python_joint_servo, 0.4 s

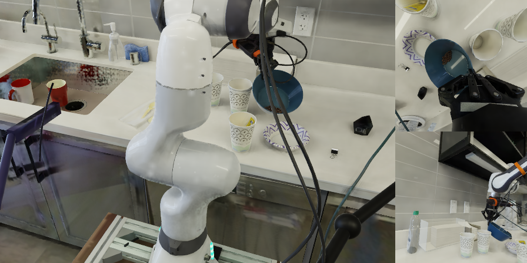R joints 0 8 -5 -114 -3 133 40, 624 -65 163, 17 -7 -98, 66 74 6, 4. Camera -589 -246 790, 76 27 -58, 33 -94 -1
arm.servo_j([-0.008, 0.135, -0.084, -1.998, -0.056, 2.313, 0.692])
arm.gripper.move(0.004)

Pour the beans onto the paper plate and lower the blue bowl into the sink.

arm.servo_j([-0.061, -0.039, -0.092, -2.255, 0.217, 2.590, 0.448])
arm.gripper.move(0.000)
